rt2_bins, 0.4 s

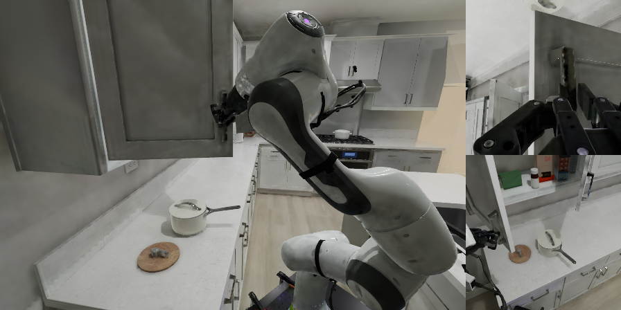R 195 252 641, 81 -13 -56, 17 99 1, 15. Camera -312 622 723, 75 -60 -27, -62 -78 0

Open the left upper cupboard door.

0 119 136 128 128 127 123 254
